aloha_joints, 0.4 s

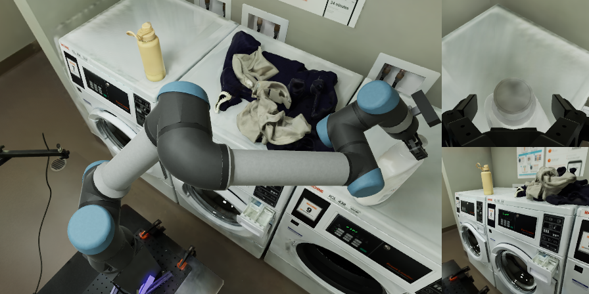R joints -230 -49 60 -146 -90 0, 692 -606 305, 46 -54 -71, -76 -65 0, 85. Camera -24 -442 1017, 45 32 -83, 58 -82 0
[-4.007, -0.852, 1.045, -2.551, -1.572, 0.005, 1.00]

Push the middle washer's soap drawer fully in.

[-4.006, -0.858, 1.045, -2.538, -1.573, -0.001, 1.00]
